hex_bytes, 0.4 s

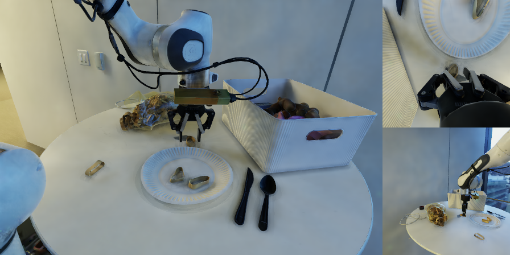R 7 323 588, -1 100 1, -99 -1 -13, 52. Camera 346, 2 44 90, 100 -4 0

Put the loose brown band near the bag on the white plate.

7FF80680A800800800675
